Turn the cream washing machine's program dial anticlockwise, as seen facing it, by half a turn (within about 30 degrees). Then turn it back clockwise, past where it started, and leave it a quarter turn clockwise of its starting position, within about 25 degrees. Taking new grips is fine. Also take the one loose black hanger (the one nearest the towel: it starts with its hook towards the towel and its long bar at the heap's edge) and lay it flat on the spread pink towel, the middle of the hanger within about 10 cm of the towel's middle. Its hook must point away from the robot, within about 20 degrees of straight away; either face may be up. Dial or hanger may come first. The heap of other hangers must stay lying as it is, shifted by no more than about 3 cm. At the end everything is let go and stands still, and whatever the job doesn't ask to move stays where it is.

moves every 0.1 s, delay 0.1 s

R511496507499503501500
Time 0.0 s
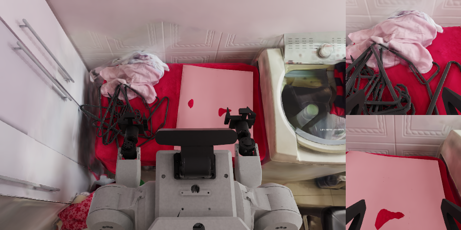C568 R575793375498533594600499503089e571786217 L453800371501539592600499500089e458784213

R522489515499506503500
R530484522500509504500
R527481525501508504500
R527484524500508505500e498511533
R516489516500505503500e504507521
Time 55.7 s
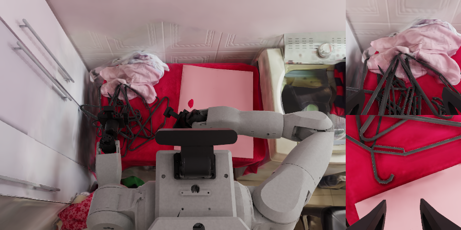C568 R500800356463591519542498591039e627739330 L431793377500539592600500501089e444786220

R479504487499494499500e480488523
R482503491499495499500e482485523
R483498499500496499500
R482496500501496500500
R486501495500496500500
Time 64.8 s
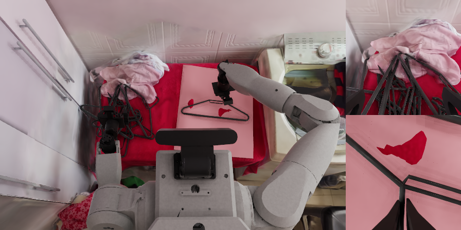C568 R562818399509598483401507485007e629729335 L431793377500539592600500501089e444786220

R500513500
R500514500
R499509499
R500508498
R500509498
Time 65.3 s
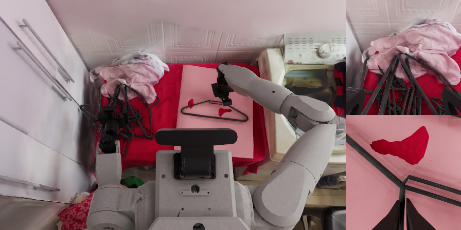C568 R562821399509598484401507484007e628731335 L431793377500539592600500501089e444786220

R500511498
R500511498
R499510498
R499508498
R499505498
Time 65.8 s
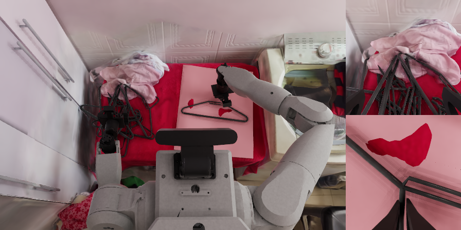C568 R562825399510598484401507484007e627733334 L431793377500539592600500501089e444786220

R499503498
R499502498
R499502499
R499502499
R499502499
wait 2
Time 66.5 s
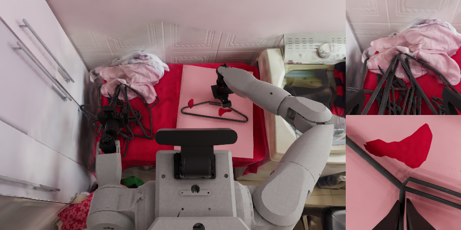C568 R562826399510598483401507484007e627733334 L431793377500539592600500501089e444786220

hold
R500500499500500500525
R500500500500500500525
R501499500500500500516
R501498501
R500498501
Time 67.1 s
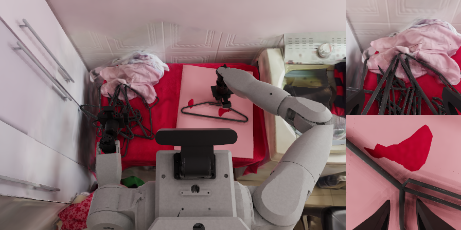C568 R562826399509598483401507484030e627733334 L431793377500539592600500501089e444786220

R501499502
R501499501
R501486500
R500474500
R501464502502500500500
R507459506505500500500
R515457504509500499500
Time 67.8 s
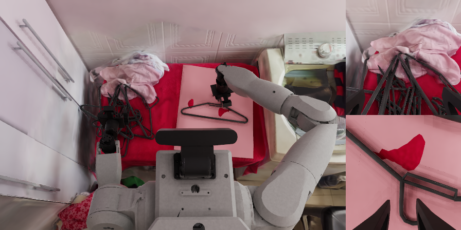C568 R562816398510598485402507483030e631729333 L431793377500539592600500501089e444786220

R521457501513501499500
R527457500516501498500
R530458499516501498500
R519474499510501499500
R508490499503501500500
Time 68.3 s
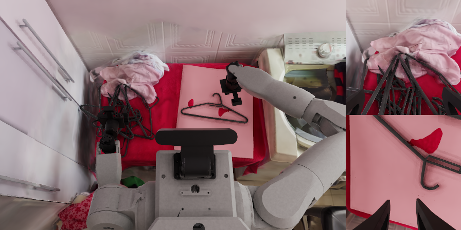C568 R572796398512599507402513486030e643721326 L431793377500539592600500501089e444786220

hold
R497500500
hold
hold
hold
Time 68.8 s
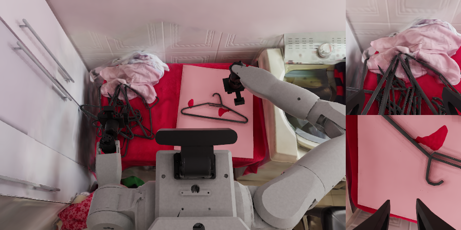C568 R573796398512599507402513487030e645719324 L431793377500539592600500501089e444786220

hold
hold
hold
hold
hold
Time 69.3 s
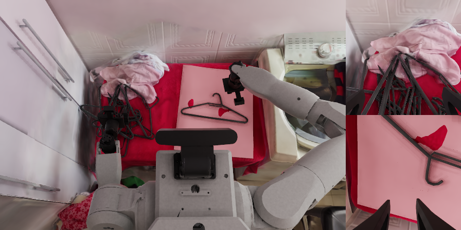C568 R572796398512599507402513487030e645719324 L431793377500539592600500501089e444786220

hold
hold
hold
hold
hold
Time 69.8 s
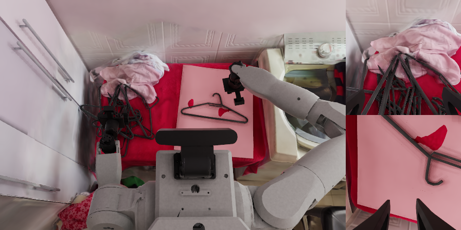C568 R572796398512599507402513487030e645719324 L431793377500539592600500501089e444786220

done
